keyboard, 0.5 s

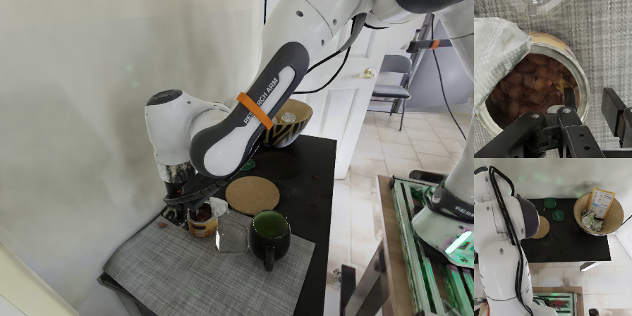R -138 481 413, 0 100 0, -58 0 -82, 28. Camera 540, -1 56 83, 100 2 0

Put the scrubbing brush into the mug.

> d10 r67 w18 k1 e2 x1
